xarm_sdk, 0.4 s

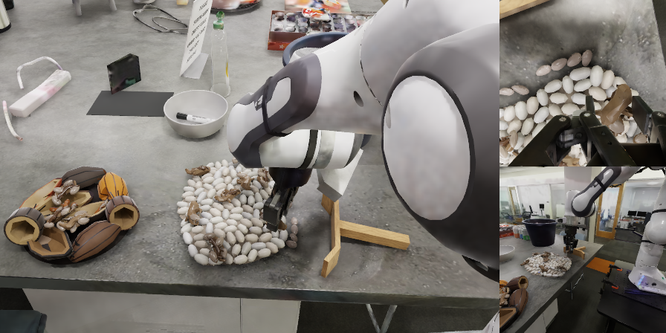R 459 137 91, 1 11 -99, -90 44 4, 44. Camera -124 199 717, 76 -1 -65, 0 -100 1
arm.set_servo_cartesian([459.1, 136.7, 90.7, 177.4, 6.0, -116.3])
arm.set_gripper_position(427)

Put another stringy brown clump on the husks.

arm.set_servo_cartesian([455.2, 137.6, 94.2, 176.5, 6.4, -116.8])
arm.set_gripper_position(430)
